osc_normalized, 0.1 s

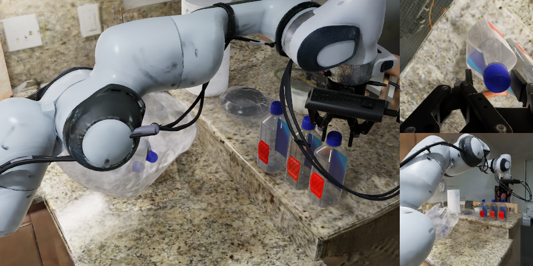R 756 -32 288, 14 9 -99, -61 79 -2, 51. Camera 60 -622 886, 43 71 -56, 86 -52 0

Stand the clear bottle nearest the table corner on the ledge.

[0.000, 0.000, 0.000, 0.000, 0.000, 0.000, -0.13]
